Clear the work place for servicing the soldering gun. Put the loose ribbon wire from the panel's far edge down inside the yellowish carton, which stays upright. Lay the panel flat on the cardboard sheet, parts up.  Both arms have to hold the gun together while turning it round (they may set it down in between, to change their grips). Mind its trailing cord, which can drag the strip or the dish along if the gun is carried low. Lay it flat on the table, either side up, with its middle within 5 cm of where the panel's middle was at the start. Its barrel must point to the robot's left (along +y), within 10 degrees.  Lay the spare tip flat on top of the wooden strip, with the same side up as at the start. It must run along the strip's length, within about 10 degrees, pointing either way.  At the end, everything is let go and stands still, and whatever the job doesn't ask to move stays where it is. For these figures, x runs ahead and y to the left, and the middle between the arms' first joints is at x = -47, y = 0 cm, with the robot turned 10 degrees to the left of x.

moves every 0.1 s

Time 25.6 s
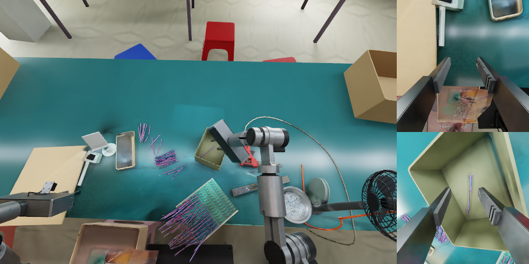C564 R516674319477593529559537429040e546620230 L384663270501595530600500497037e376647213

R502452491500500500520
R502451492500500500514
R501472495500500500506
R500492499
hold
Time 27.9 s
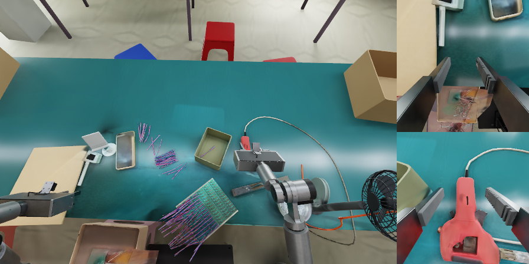C564 R553677321502569572600500497057e574652204 L384663270501595530600500497037e376648213

L498505503502499502500e499503495
L498509506503499505500e498506490
L497513508505500507500e497508486
L496514510507501509500e497511481
L497515511508502511500e497512477
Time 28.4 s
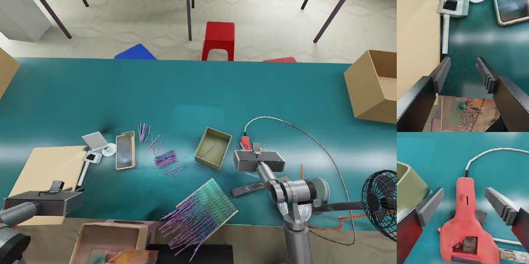C564 R553677321502569572600500497057e574652204 L384668275490591539599512497037e376651206

L500515512510504512500e496512474
L504513511511506512500e495512470
L510510509512508512500e496511468
L517507507513511512500e496511467
L524503504514513512500e496509465
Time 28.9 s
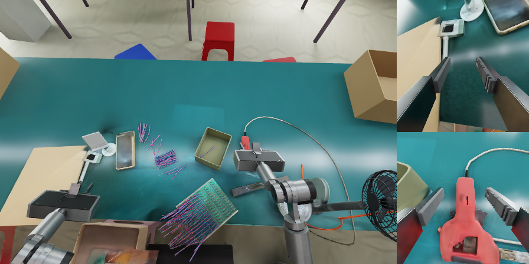C564 R553677321502569572600500497057e574652204 L390672280480576562593535488037e373657190

L531499500514514510500e497507466
L537496496513515508500e497506467
L540493492512516507500e498504469
L541491489511515506500e498503471
L539491487510513504500e498501475
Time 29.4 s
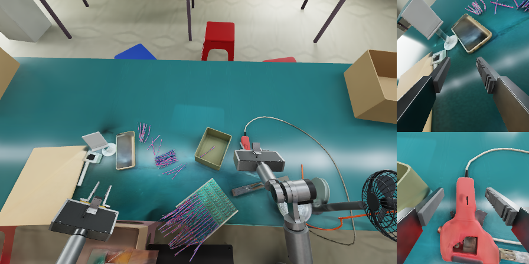C564 R553677321502569572600500497057e574652204 L410668277491557582583550474037e372660175

L533491487508512503500e497500479
L525493489505509502500e498500484
L514496493503505501500e500500491
L505498498e499500496
hold
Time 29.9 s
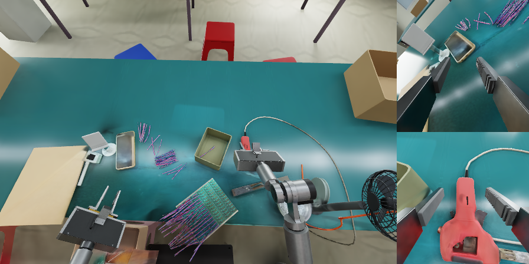C564 R553677321502569572600500497057e574652204 L419666273499551586578554469037e371660169

hold
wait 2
Le501500498
L501498501502499501500e503501496
L503496501505499501500e506501492
L504494502507499502500e508501487
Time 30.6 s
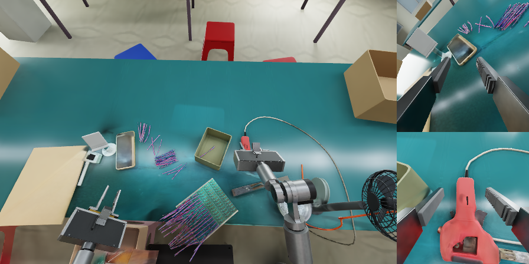C564 R553677321502569572600500497057e574652204 L419664273497546589577557472037e372660166

L507493501508499504500e511501485
L510491500510499505500e514501482
L514489498511501505500e516500478
L520488495511502506500e517499476
L527488492511503508500e520498475
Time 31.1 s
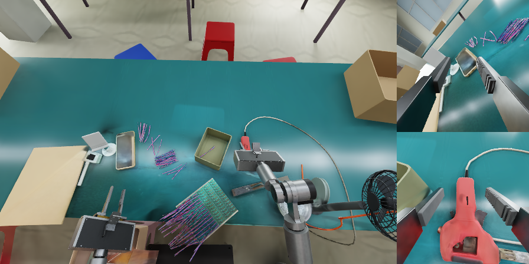C564 R553677321502569572600500497057e574652204 L427659272495528596571569484037e380660156

L535489489512506510500e520497473
L542490484511508510500e520495472
L550493480510510511500e521493472
L557497476509512512500e521492472
L562502471507514512500e521490473
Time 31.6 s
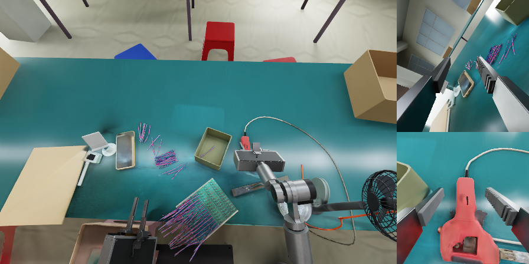C564 R553677321502569572600500497057e574652204 L453655262510508599552584488037e391657142

L566506467506516511500e520489474
L568511464504516511500e520488476
L567515461503516512500e520488478
L564516459502516510500e518487480
L559518459500516509500e516488482
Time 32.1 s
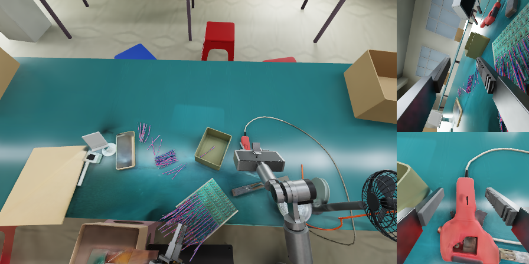C564 R553677321502569572600500497057e574652204 L488661241538506592530594481037e400651130

L553518461499515509500e515488484
L545517464499512507500e513490487
L535514469499510505500e510492491
L525510477499507504500e507494493
L514507487500504503500e505496496
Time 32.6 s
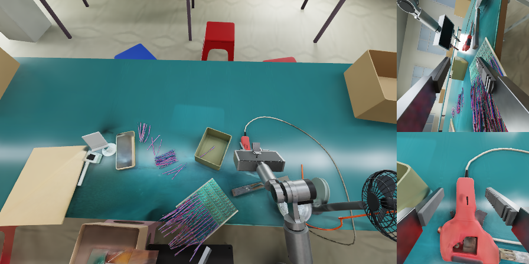C564 R553677321502569572600500497057e574652204 L507668225554512584516596476037e405647125

L505503496e502498498
hold
hold
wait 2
L501502500e501500501
L503507500500499500500e503502504
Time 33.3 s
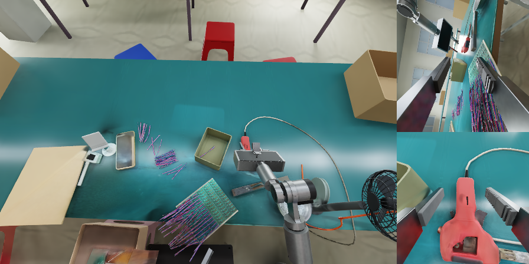C564 R553677321502569572600500497057e574652204 L508670224554513583515596476037e406647125

L506513500501498502500e506505510
L507518501502497503500e509507515
L507522501503496504500e512508519
L507523501504495504500e514509522
L506522501505495504500e515508525
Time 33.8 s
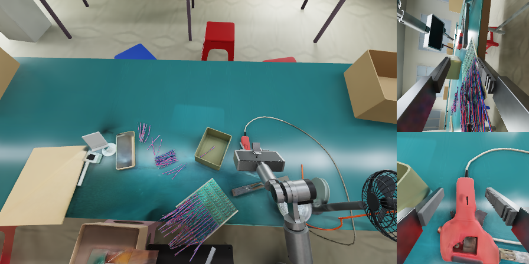C564 R553677321502569572600500497057e574652204 L511681224547512587510598481037e412650133

L504520501506495505500e515508526
L502517501507495505500e515507527
L500514502507496505500e515505526
L498511502507496504500e513504524
L496507501507497504500e512502522
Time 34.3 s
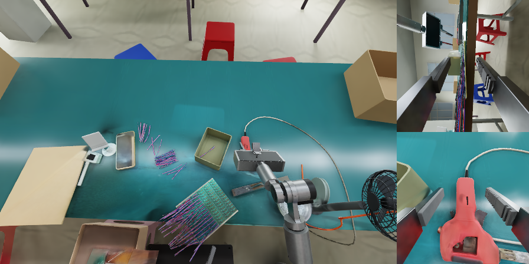C564 R553677321502569572600500497057e574652204 L512690224540505592503600494037e419653146

L496503501506498503500e509502518
L496502501505498502500e507501514
L498501501503499501500e505500509
Le502500503
hold
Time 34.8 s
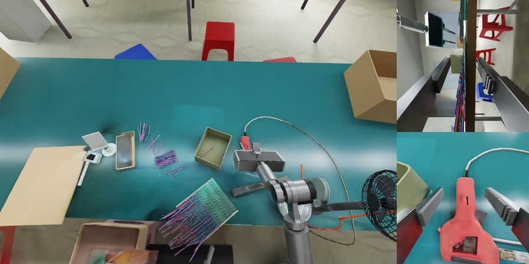C564 R553677321502569572600500497057e574652204 L510690224538500592500600500037e422653152

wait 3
L501501516e502501507
L504502545e505502522
L504500552e506502526
L502497528e503501514
L500499506
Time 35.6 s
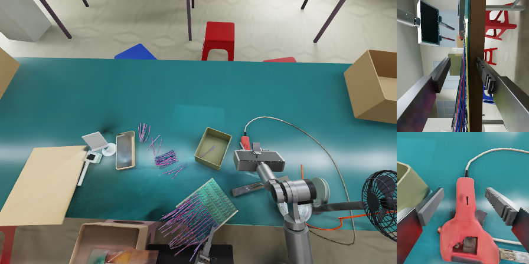C564 R553677321502569572600500497057e574652204 L512690240538500593501600500037e424654159

hold
hold
hold
L500500500500500500463
L500500500500500500463
L500500500500500500474
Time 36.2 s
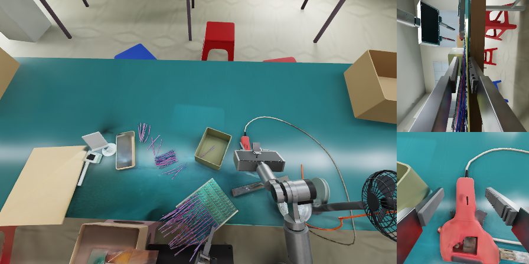C564 R553677321502569572600500497057e574652204 L512690240538500593501600500011e424654158

L500500500500500500487
L500500500500500500491
L500500500500500500491
L500500500500500500491
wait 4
L499491499
L498482499
L497471497
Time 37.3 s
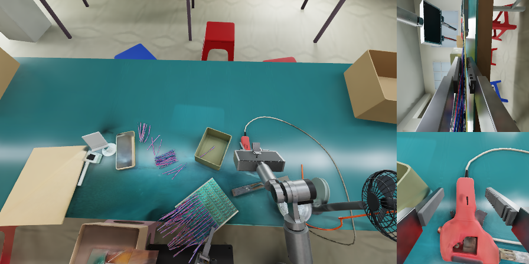C564 R553677321502569572600500497057e574652204 L511685239538500593501600499010e421654154

L496463496
L496462495e487498475
L496463495e490496477
L497479497
L499495499
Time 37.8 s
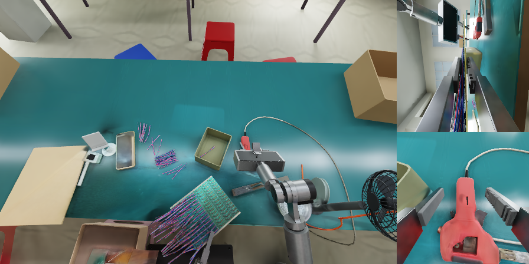C564 R553677321502569572600500497057e574652204 L510669238538500593501600499009e416653143

hold
hold
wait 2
L495501500e498500499
L483505500500498500491e490502498
L467509499500495500491e481505497
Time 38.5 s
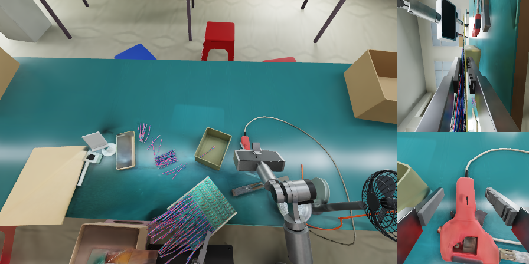C564 R553677321502569572600500497057e574652204 L505671238536500593501600499009e412654142

L451512499500493500491e470507496
L437513499500492499491e460507496
L424513500500491499491e451506496
L414511500501489499491e444503498
L406507500501488499491e439500501
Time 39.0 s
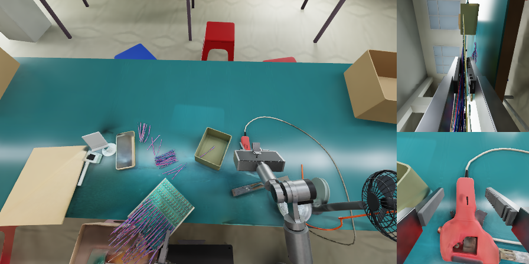C564 R553677321502569572600500497057e574652204 L466677238518499598503600500009e388656141

L401502501501489498491e434495503
L399496502501489498491e431490507
L399491503501488499491e432485511
L402486504502488499491e435480515
L406481505502489499491e437475518
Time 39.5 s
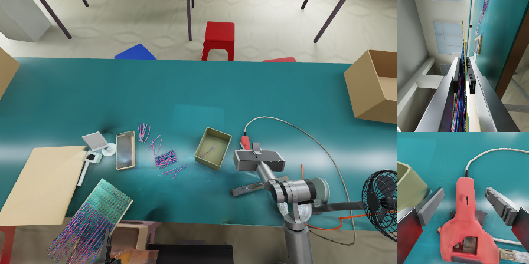C564 R553677321502569572600500497057e574652204 L413672241496497600506600504009e354649147

L413478506501490499491e441471520
L421476507501491499491e447469522
L430475507501492500491e454468522
L440475506500493501491e462469521
L451477506500493500491e470472520
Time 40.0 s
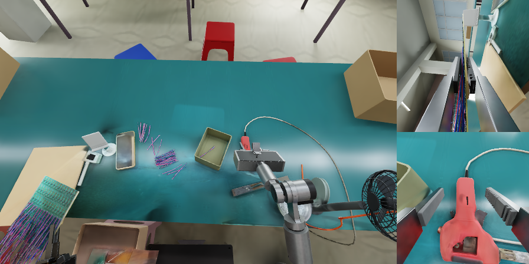C564 R553677321502569572600500497057e574652204 L376659245480495598507600506010e330634158

L462481505500494500491e478477517
L473485504500496501491e484482513
L485491502e490489507
L495497501e496495503
hold
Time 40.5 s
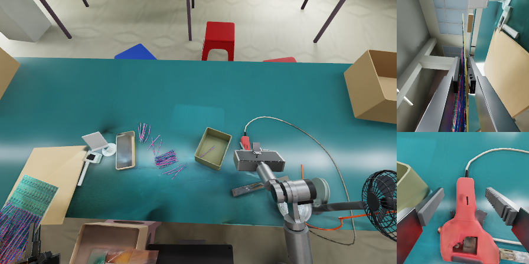C564 R553677321502569572600500497057e574652204 L366654246476495597506600506010e324628163

hold
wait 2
L500500500501501500491e500499500
L501501502502503500491e498498501
L502503504504506500491e497496503
L502505506506509500491e495494504
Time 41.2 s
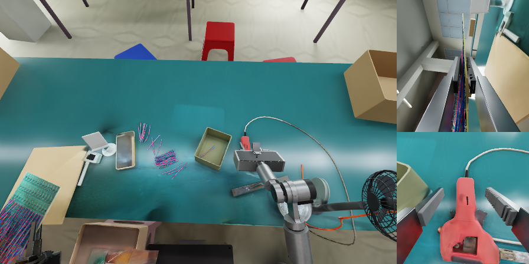C564 R553677321502569572600500497057e574652204 L367655248482491598507599510010e323626164

L502508507506511500491e494492505
L501511507505513501491e493490506
L498515508504515501491e492488507
L493519509503516501491e492487508
L488522510500516502491e492487508
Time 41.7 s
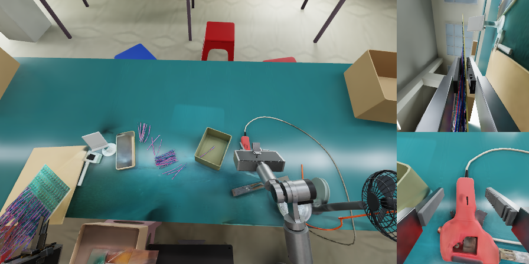C564 R553677321502569572600500497057e574652204 L365663252508484598511598515010e319620167

L482524510498515503491e492486508
L476525510496513503491e493486508
L471525511494511503491e493486507
L467523511492509503491e494486507
L465520510492507503491e494487507
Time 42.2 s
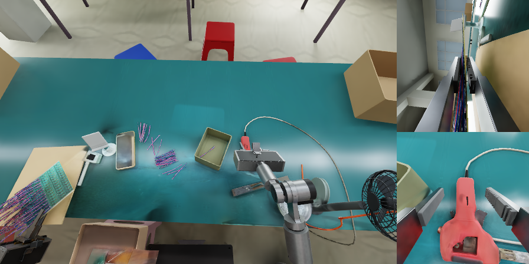C564 R553677321502569572600500497057e574652204 L351676257529495596509600502010e316613171

L466516508493505503491e496490506
L470512507494503502491e497492505
L476508506495502502491e498493504
L485505504497501501491e498496502
L494502501e499499500
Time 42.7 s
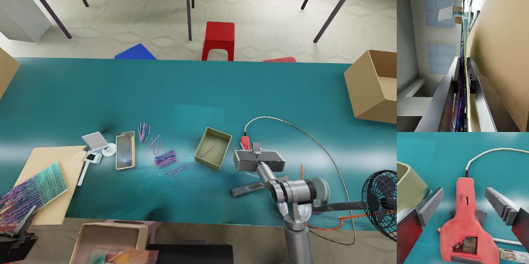C564 R553677321502569572600500497057e574652204 L339682260533504594505600493010e314610173

hold
hold
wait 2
L500500500497500498491
L500501501493500495491
L499499501492500494514
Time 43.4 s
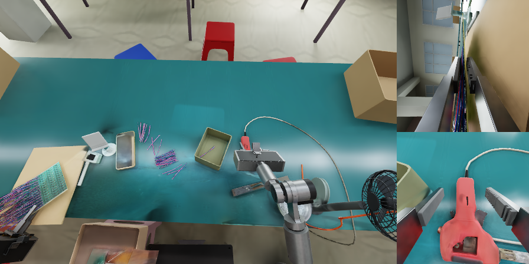C564 R553677321502569572600500497057e574652204 L339681260533509594510599488011e313606175

L499497501493500494508
L498498501490500492509
L498500501487500490500
L498500501487500489508
L498500501487500489506
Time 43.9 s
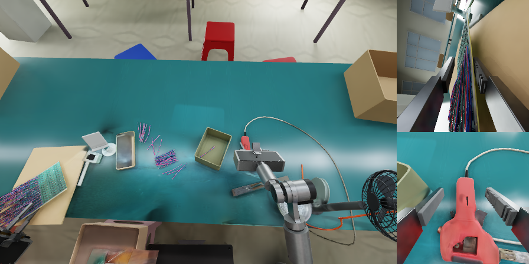C564 R553677321502569572600500497057e574652204 L338680261535521591526591468026e311595184

L499500501487500489507
L499500501487500489505
L503500496492500494500
L508500491
L509501489
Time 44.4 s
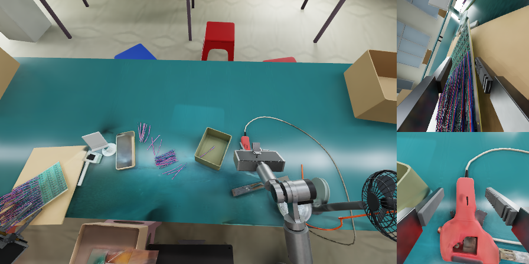C564 R553677321502569572600500497057e574652204 L340680259538530587536582456032e312587191

L507500492
L507500492
L508500490
L508501488
L506501491
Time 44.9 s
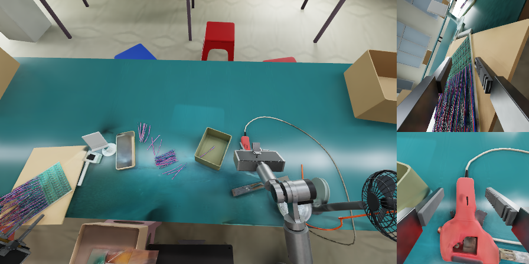C564 R553677321502569572600500497057e574652204 L344680254538530587536582456032e312588192

L507499492
L509497491501500500500
L510497490
L508498492
L512479494503500503512
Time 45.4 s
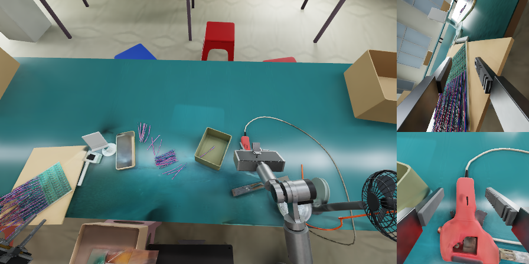C564 R553677321502569572600500497057e574652204 L349677250538528588535584458036e312587193

L517460496507500507512
L518454497508499507516
L517453497508499506511
L510473498504500503505e508492521
L502494500e505499513
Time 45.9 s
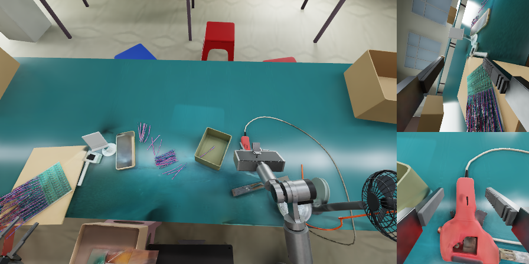C564 R553677321502569572600500497057e574652204 L356659248535521591526591468055e315579203

L500503498
hold
hold
hold
R500507504e500500500
R501524512e501499501
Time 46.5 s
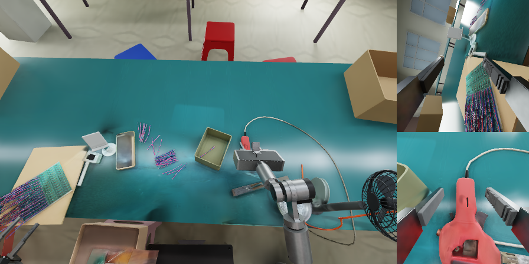C564 R553679322502569573600500497057e574652205 L356659248535522591526591468055e316580204

R503536517e501499502
R504530513e501499502
R501513505e501500501
R500502501
hold
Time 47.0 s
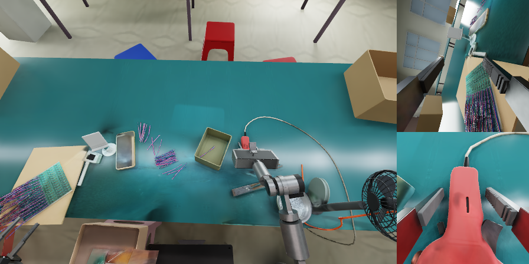C564 R554689326502569572600500497057e574652205 L356659248535522591526591468055e316580204

hold
hold
R500500500500500500467
R500500500500500500467
R500500500500500500477
R500500500500500500488
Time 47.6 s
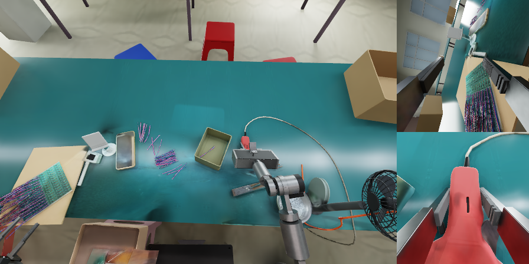C564 R554689326502569572600500497037e574652205 L356659248535522591526591468055e316580204

R500500500500500500488
R500500500500500500488
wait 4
R500488499
R500477498
R499463497
R499453496
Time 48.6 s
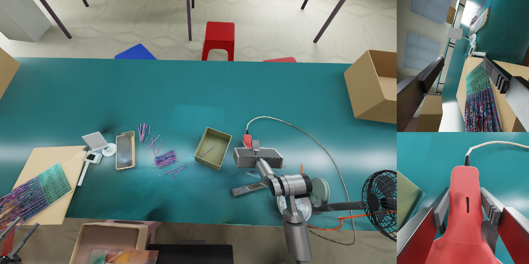C564 R554679324502570572600500497036e574650207 L356659248535522591526591468055e316580204

R495449495
R491450494
R489450493
R489450492
R488451492
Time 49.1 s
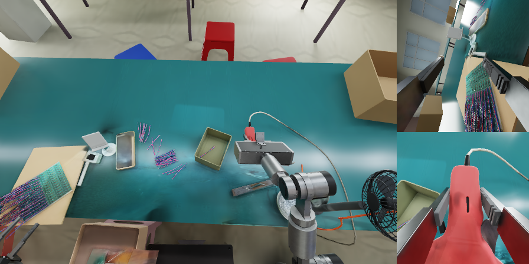C564 R549653320502570572600500497036e570644217 L356659248535522591526591468055e316580204

R488451492
R488450492
R488450492
R488450492
R488450492
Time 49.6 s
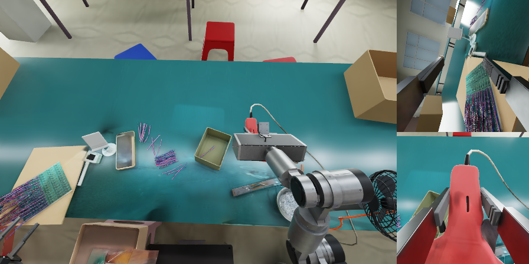C564 R542627316502570571600500497036e563632228 L356659248535522591526591468055e316580204

R493470496
R498491500e493495502
Re495501498
hold
hold
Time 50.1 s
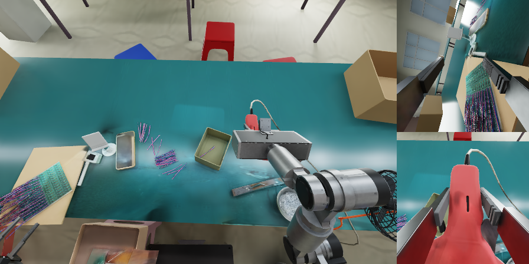C564 R541623315502570572600500497036e559628230 L356659248535522591526591468055e316580204

hold
R493504499499501501490e495501498
R474517495497503502490e482504492
R450532489496505504490e467508483
R430540480496507505490e455509474
R419540471496508504490e448506468
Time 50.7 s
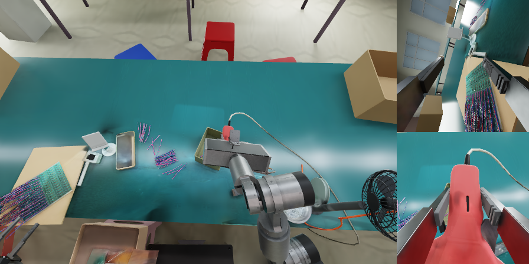C564 R519636310504574567599506486036e546631223 L356659248535522591526591468055e316580204

R414535464498507504490e447502463
R417525460502506504490e451500460
R427515461503505504490e458497461
R443506467503503503490e467495469
R465500479503501502490e481496480
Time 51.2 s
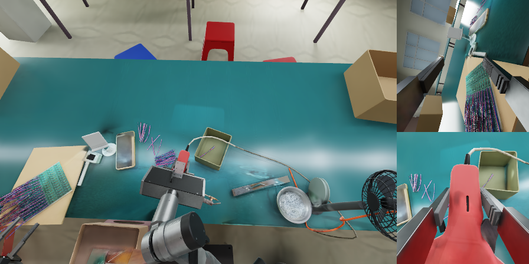C564 R483646292506572569596514477036e524630206 L356659248535522591526591468055e316580204

R487500491e493499492
R498500498
hold
hold
hold
Le499501498
